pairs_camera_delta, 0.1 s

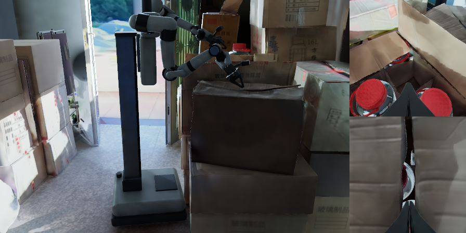R 365 -166 1671, 61 79 9, -29 32 -90, 1. L 329 -452 2014, 73 57 -37, -60 28 -75, 0. Base. Camera 1370, 0 -94 -34

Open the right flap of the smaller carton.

R: position x=+0 y=-12 z=-5 rotation rx=-0.3 ry=+0.3 rz=-1.2 grip=+16 | L: position x=+0 y=+0 z=+0 | base forward=+0 left=+0 turn_left=+0.0
